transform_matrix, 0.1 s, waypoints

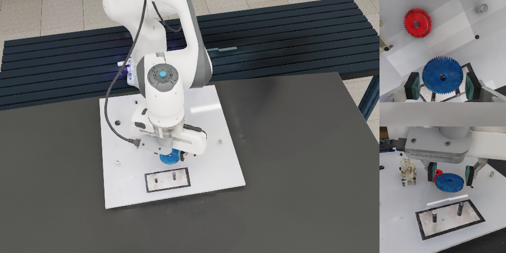R 445 -41 56, 1 0 -100, 55 83 0, 57. Camera 1055 -143 985, -59 15 -80, 27 96 -1
matrix: -0.835 0.551 0.006 0.445 0.551 0.835 -0.002 -0.041 -0.006 0.002 -1.000 0.056; gripper: 0.057

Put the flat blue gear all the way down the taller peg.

matrix: -0.835 0.551 -0.001 0.475 0.551 0.835 0.000 -0.041 0.001 -0.001 -1.000 0.053; gripper: 0.047
